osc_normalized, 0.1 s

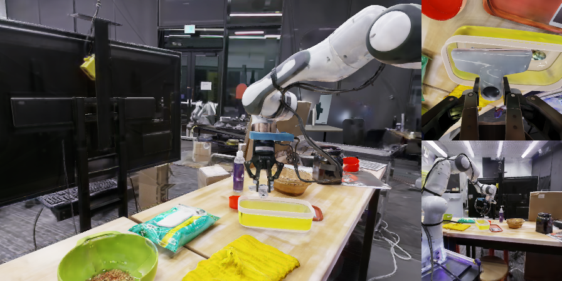R 542 -21 113, -31 25 -92, -61 -79 -1, 31. Camera -21 611 420, 80 -58 -18, -58 -81 3

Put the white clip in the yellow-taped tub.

[-0.005, 0.016, -0.017, -0.003, -0.005, -0.015, 1.00]
